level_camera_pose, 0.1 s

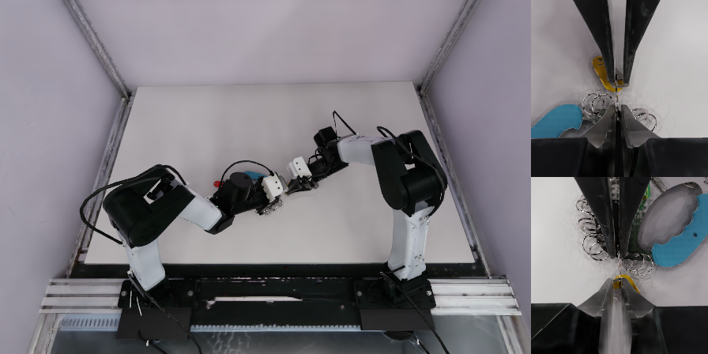R 50 818 417, -85 45 -27, -39 -20 90, 3. L 12 821 400, 80 40 45, 40 20 -89, 2. Camera 853, -3 87 49, 100 3 0
R513704354415545473461480590003 L503705350580540545540520411002

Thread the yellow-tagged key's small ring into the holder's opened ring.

R512704354415545473460480590000 L503705350580540545541520411000
